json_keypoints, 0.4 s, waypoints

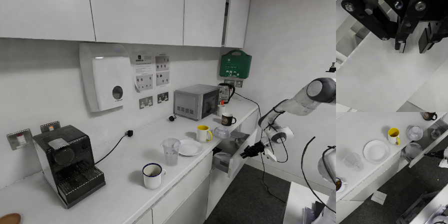R 454 -334 -112, 66 32 -69, -35 -67 -65, 28. Camera 228 773 601, 61 -71 -35, -76 -65 0
{"arm": {"points": [375.8, -372.4, -29.3, 462.8, -318.2, -96.0, 446.1, -350.3, -127.0]}}

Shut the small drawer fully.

{"arm": {"points": [422.4, -379.3, -57.0, 531.2, -333.6, -89.6, 515.5, -352.1, -131.7]}}
